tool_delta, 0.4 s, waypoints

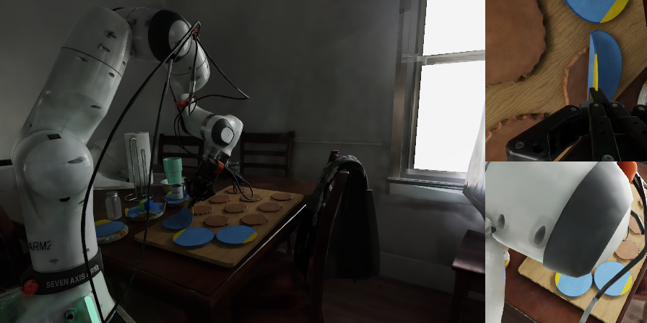R -197 363 979, -48 83 -28, -72 -55 -42, 2. Camera 437, -1 21 98, 100 4 0

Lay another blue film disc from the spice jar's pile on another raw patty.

R499494507501500501516
